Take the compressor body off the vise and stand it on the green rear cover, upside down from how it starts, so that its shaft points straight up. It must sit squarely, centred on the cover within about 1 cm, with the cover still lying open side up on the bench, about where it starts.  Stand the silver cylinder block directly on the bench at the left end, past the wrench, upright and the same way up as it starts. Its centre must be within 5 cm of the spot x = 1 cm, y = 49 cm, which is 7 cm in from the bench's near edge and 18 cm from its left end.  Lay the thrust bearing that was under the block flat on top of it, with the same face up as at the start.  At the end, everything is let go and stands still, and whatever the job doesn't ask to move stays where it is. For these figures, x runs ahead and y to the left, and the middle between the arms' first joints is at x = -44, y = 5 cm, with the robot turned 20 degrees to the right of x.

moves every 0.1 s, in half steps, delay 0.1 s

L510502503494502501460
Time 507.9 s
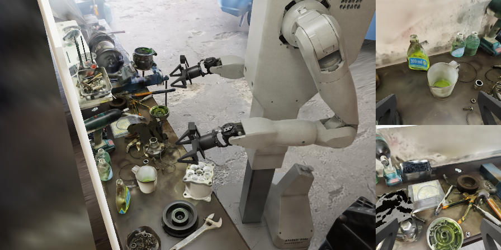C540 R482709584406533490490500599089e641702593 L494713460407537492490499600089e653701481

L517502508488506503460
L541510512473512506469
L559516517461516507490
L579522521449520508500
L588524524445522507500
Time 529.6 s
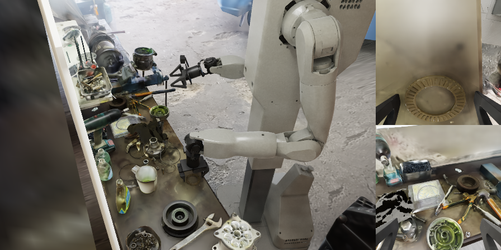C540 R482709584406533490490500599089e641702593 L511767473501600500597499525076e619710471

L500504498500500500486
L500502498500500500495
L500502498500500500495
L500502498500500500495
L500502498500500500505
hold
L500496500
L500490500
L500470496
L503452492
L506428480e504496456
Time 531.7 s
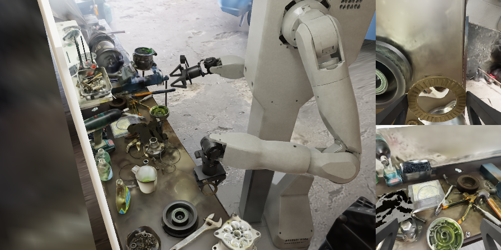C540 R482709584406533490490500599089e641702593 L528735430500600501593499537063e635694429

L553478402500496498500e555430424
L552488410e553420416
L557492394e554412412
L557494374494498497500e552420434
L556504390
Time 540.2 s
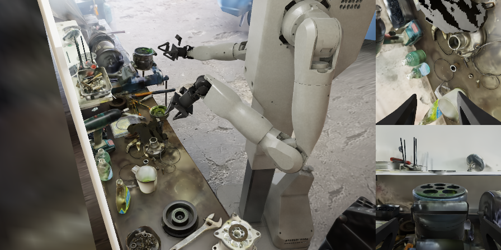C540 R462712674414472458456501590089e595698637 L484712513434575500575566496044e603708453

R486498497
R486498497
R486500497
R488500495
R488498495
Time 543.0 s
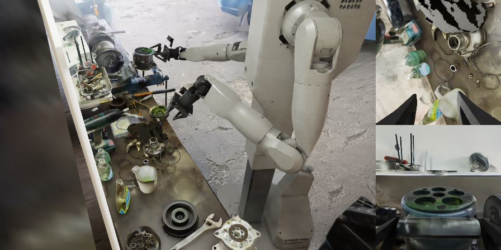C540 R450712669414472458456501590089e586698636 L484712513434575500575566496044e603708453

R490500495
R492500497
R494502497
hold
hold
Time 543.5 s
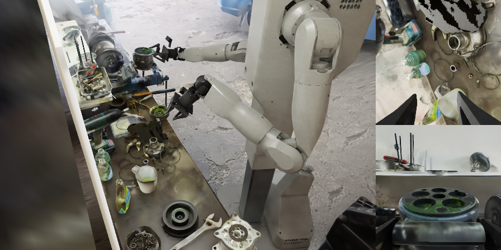C540 R448712668414472458456501590089e584698635 L484712513434575500575566496044e603708453

hold
hold
R500500500500500500472
R500500500500500500472
R500500500500500500484
R500500500500500500484
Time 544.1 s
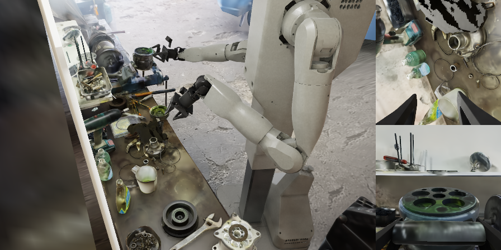C540 R448712668414472458456501590078e584698636 L484712513434575500575566496044e603708453

R500500500500500500484
R496494498502500496490
R494488497505500492490
R487476493510500483490
R481468486512500477490 Le511504517
R473456484515498471490 Le512504519
R469448483515498469490 L504502504
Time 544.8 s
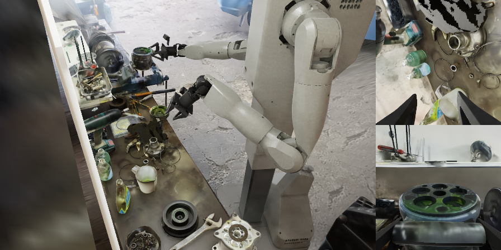C540 R445710666410490458458502591078e589696640 L484712514434575500575566496044e603708454

R467446481515496469490
R466444479516496471490
R460442478516496473490
R454436476516496473490
R448432473516496473490 L500498502502504502500
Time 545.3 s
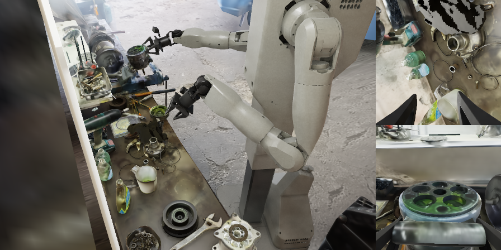C540 R437704661412524459458502591078e587689650 L485712514434575500575566496044e605709456

R444426471514496475490 L499498506504506502500e511502507
R444420473514496477490 L499502512506512504500e518500502
R442412473514496479490 L500502520509516509500
R442406475514496479490 L502502528511522511500
R442402475512496481490 L504504528511524513500
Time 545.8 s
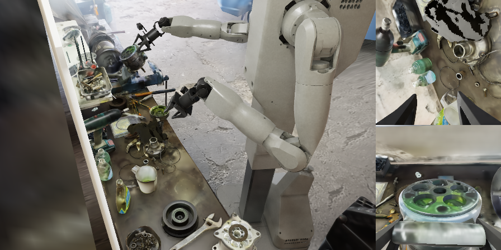C540 R426701654426557464459503591078e575680657 L483711518429570513569572492044e608708455

R454404474501498486490 L502506524511524513500
R462404473493500491490 L502508524511524513500
R479410464480504498490 L500506524511526513500
R492416455472508504490 L502508524511526513500
R502422448463510507490e503518484 L500508522511524513500
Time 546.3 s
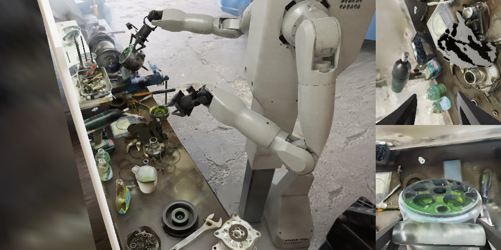C540 R424699649438571467466513593078e565676658 L483711526426558534558581486044e612707451

R507428440459508507490e514510497 L500508522511524513500
R513434439457506506490 L500508524511526513500
R513436445459508507490 L500506522511526513500
R516438449459510505490e528492520 L498504522511524513500
R517432445457508506490e527502508 L498504524511524513500
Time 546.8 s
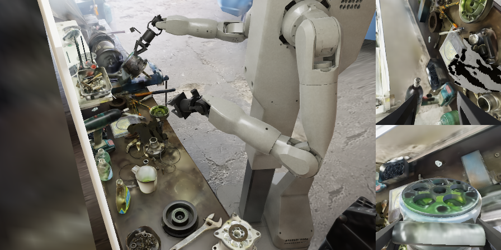C540 R431703638437566459485542590078e572682655 L484712533431543558542589484044e612705445

R513424441455508510490 L496502526511524515500
R507418436451508514490 L496502524511526515500
R510420431448508516490e525534468 L498506526511526513500
R514424425446506516490e530526474 L496504524511524513500
R512424429446510517490 L496502524511524513500
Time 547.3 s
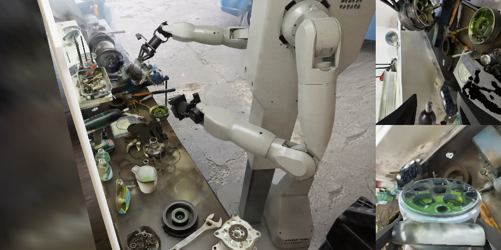C540 R438708630436560452499561579078e581688650 L483712540440529574528595485044e608704442

R501418440446516521490 L498500526511526515500
R497412444446516525490e534518481 L496502526511526515500
R499408438441512527490e536504501 L494502524511524513500
R507406436444504525490 L494502524511524513500
R507410440444502525490 L494498526513524515500
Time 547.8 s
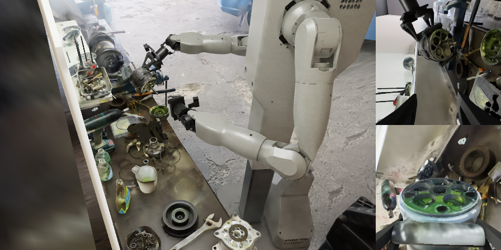C540 R447715617430547446512582557078e593695642 L484713547458513590512599492044e599704441

R501410440439504527490e525504494 L492500525511524513500
R501406438435502529490e524498504 L489498529511522513500
R505402442439498529490 L485494529509516511500e442490501
R500400456443502529490 L482496525505510506500e446488495
R491398465447504530490e510498501 L482496519504508504500
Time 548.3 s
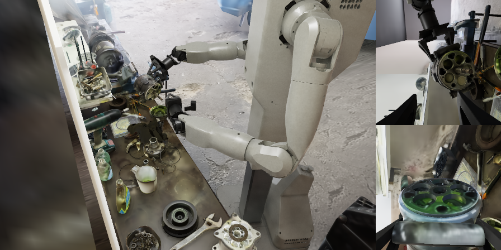C540 R453721606428532439514593533078e600697639 L483714556474502597502600498044e589703443

R488394471451502528490e503490516 L477492508
R490388471455500528490 L483496509
R486380481457502530490 L491496511e475490490
R481378482457502532490e494490518 L493496513e473488486
R481380482457502530490e492486523 L489494507
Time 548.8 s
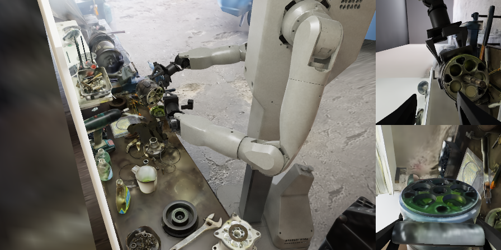C540 R456725602427526437516596521078e604698637 L482713560477501597501600499044e583702443

R479380482459500531490 L483492492
R483380485461500531490 L486498497
R483382485459502531490e492488521 L492500503
R481380486463502529490e490486527 L492498503e483490490
R479378488465500529490 L496496502e485490487
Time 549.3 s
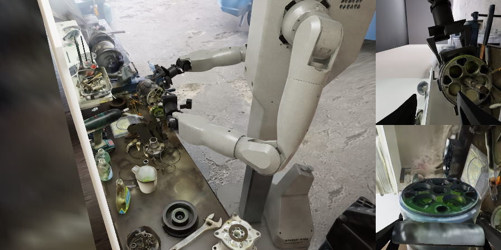C540 R457726599426522437516598515078e605698637 L478713558475501597500600499044e580701442

R476374494467500529490 L496494500
R472372500469502531490e485490517 L491494491
R472370500469502531490e483490517 L497498494
R472370498469500531490
R474372500471500530490
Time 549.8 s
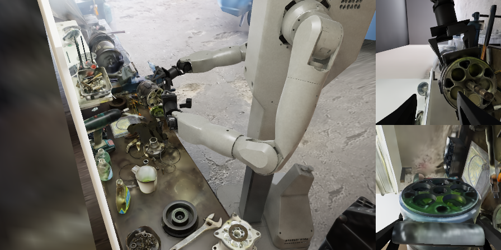C540 R458726599426521436516598513078e605697639 L478713559475501597500600499044e578700441

R474372498471500530490
R476384496476500528490
R482410496480500524490
R490448499487500515490
R500488500496500504490
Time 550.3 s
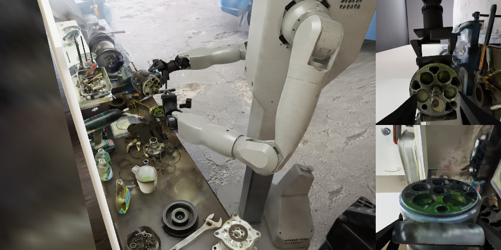C540 R453709598424502435502600500078e603697640 L478713559475501597500600499044e578700441

R504510500
R506512501
hold
R500492500
R498488500
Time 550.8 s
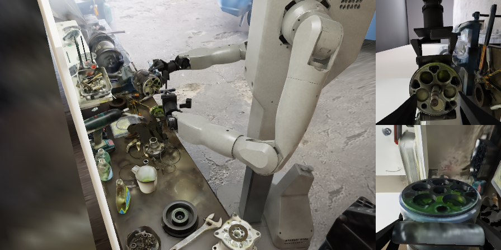C540 R454712598424505435504600502078e603696640 L478713559475501597500600499044e578700441

R498490500
R498492500
R498492500
R498494500
R498496500
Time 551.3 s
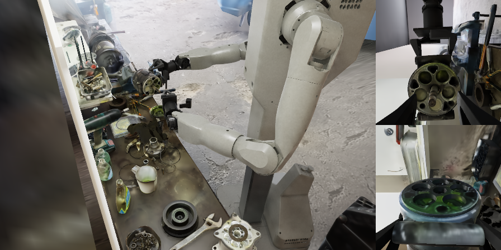C540 R454711598424503435504600501078e603696640 L478713559475501597500600499044e578700441

hold
hold
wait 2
L490498505498500500492
L481496512498502500492
L462490527498502498495
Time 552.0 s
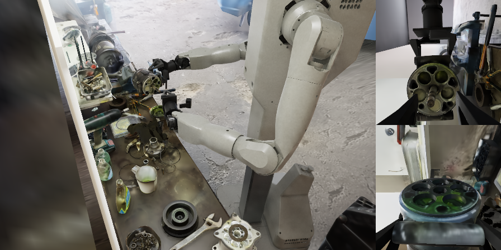C540 R454711598424503435503600501078e603696640 L478713559475501597500600499039e577699442

L447486538498504498500
L446482550e432488538
L449486552e435486537
L462494543
L467494535
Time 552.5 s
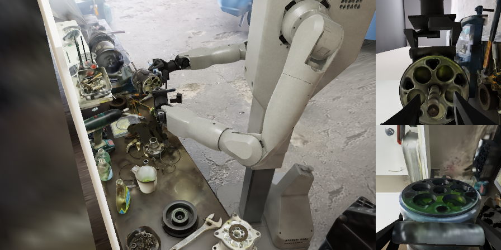C540 R454711598424503435503600501078e603696640 L465711568477503597501600497036e565697449

L482500525
L489500515
L497498508e486492497
L500502504e490494495
hold
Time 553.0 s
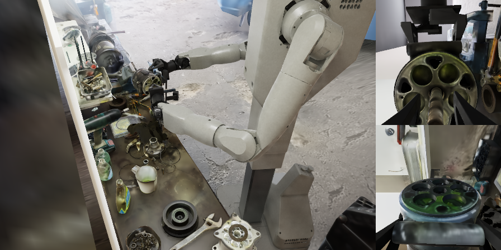C540 R454711598424503435503600501078e603696640 L464711573478502597502600498036e561697453

L494498496
hold
hold
hold
hold
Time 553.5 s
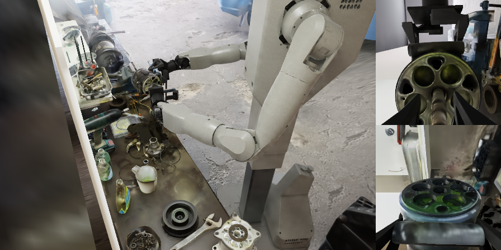C540 R454711598424503435503600501078e603696640 L463710572477502597501600498036e560696453

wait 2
L497500506
L497502510
L499502510498500500464
L501498508500500500464
L501496506500502500478
L502500504498502500488
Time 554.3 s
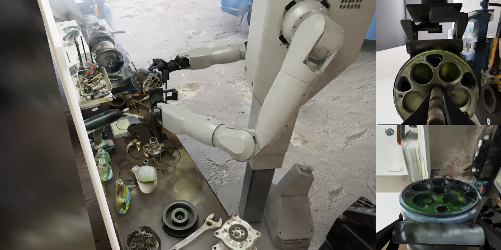C540 R454711599424503435503600501078e603696640 L462711572476502597502600499013e560696453

L501500506500500500487
L502500504500500500487
R502508498 L500490504502500502490
R504518498502500498490 L498480504504500504490
R504528500 L496474504507500507490
R506534501504500496490e499492512 L496472502509500507490e485490493
R506540499505500492490e501492514 L496466504511500507490e483488490
R506542499507498491490 L492460501511500507490
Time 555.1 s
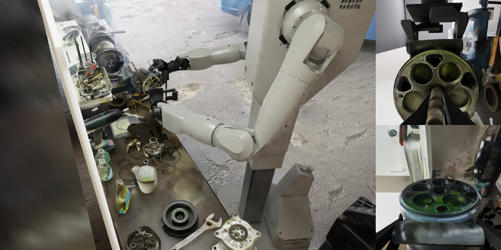C540 R454711599424501435502600500078e603696641 L462711572476502597499600498014e559696452

R508540499507498493490 L494458503511502507490
R508546499509500493490 L494454503513502507490
R510552499509500491490 L492450503516500505490
R510558499511500489490 L492444503518500506490
R510556501511498489490e503494510 L492444503518500506490
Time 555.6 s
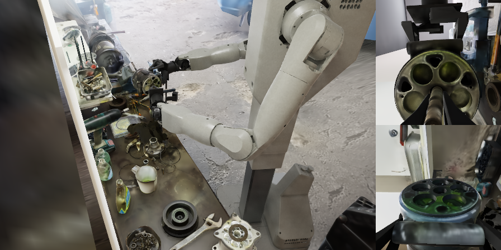C540 R454712599424500435501600499078e602695642 L462711572477501597496600498014e558695452

R510554501511498489490e503494510 L492444503518500506490
R510552501511500487490 L492444503518500504490
R512550501511500487490 L492442503518500504490
R512552501511500487490 L494442503518500504490
R510548501511500489490 L492442505518500506490
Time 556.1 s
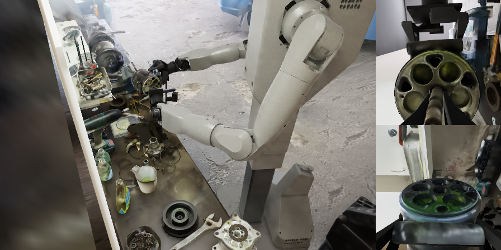C540 R454712599424500435501600498078e602695643 L462712572477502597496600497014e558695452

R510544501511500491490 L492444503516500505490
R510542501511500491490 L494446503516500503490
R508540501509500491490 L494448503516500503490
R508536501509500491490 L494452503514500503490
R506532501509500493490 L494454503514500503490
R506530501508500495490 L494456503512500503490
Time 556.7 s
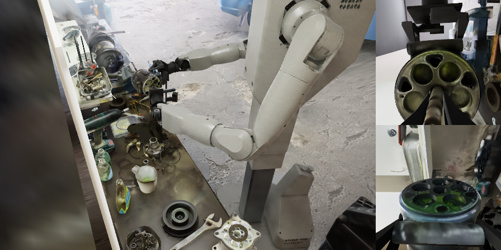C540 R454712599424500435501600498078e602695643 L462712572477501597496600498014e558695452

R504524502506500495490 L496460504512500503490
R504524502506500495490 L496462504512500503490
R504524502506500495490 L496464502512500503490
R504524502506500495490 L496464502512500503490
R504518502506500495514 L496470502510500501490
R506514504506500495513 L496472502508500501490
R519508514504500496511 L496480502506500501490
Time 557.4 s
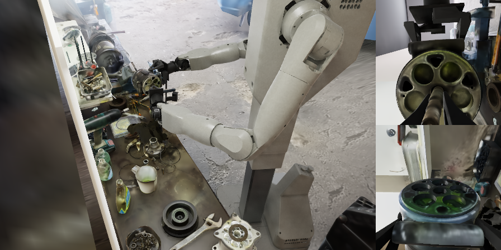C540 R454714600424504435503600503088e604694644 L462711572477501597496600498015e558695452

R530490521 L496486502506500501490
R547488534 L492492499
R557488543 L492498499504498498490
R540490527 L494498499
R535502515496502498500 L496500502500498496490e493494493
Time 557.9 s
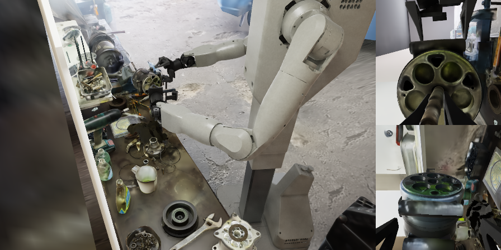C540 R463714607424507436505600505089e611691648 L462710573478500597497600500015e558694452

R537504515496506498500 L496506504495496494490e493494491
R552516525498510496500 L498512504487496489490
R564530532499512494500 L498520502481494484490
R566530528499512494500 L498528500481494482490
R564526528499512494500e570494480 L500530502482494480490
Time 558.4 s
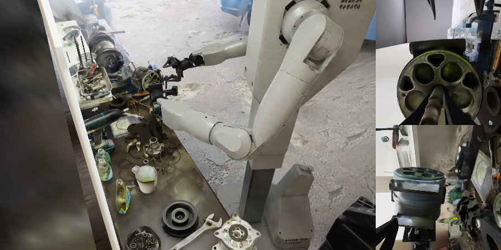C540 R473718614420512441509599507089e622687650 L461707575474503597506600498015e557694451

R562524529499512494500e566494474 L502528502480494478490
R560524527499512494500 L507526507478496478490
R558524523499510494500 L511524511476496476490
R552520523498510496500 L513522513474496472490
R527506514498506500500 L513522517472496470490
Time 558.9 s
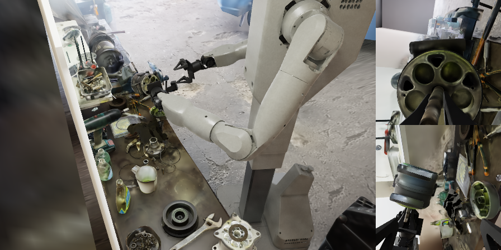C540 R488726622416518449516598508089e636684646 L460710575469522592528595487015e557694451

R510498501 L512522519472498470490
R496486498496500504500e501508488 L514518519472498470490
R494486497494500503500e501510488 L514514519472500470490
R494486496494502503500 L515514517472500472490
R496488496 L515516517472502472490
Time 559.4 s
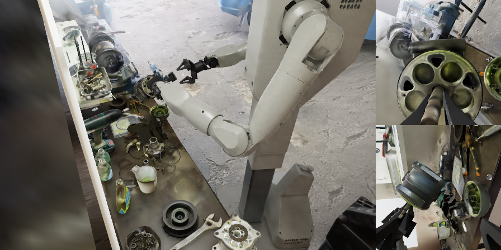C540 R490727623415518451516598508089e640683645 L461713579471548583559577475015e553693457

R498492498 L515520515472502470490
R498496500 L517524513471502467490
L517528510467502467490
L519530508467504465490
L522532506467504465490
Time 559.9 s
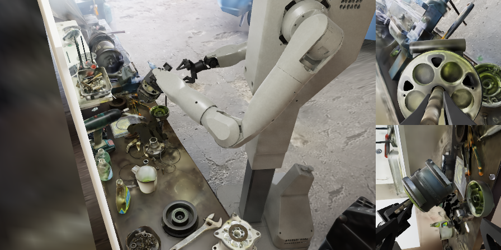C540 R490726623415518451516598507089e640684644 L461713583480566572579554472015e546690466

L524534506467504465490
L528534506467506461490
L532534505467506459490
L532534501467506459490
L534532499467506459490
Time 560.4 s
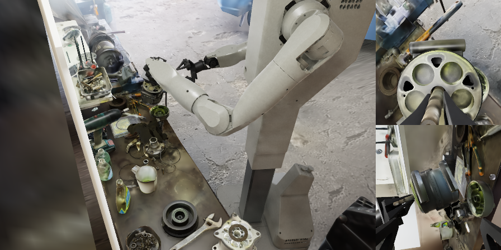C540 R490726623415517451516598507089e640684644 L460714588493580560592528473014e538685476

L535530491475508468490
L537528487477510468490
Re501508490 L539530485473510462490
Re501508488 L542532481473510462490
L544530482475510466490
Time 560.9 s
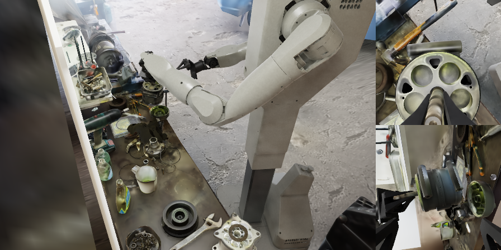C540 R490726623414517451516599506089e640684644 L459715590501585553596514475013e533681483

L546526482480512470490
L546522480484514475490
L548524476486514477490
L549528472486514477490
L547528472486514477490
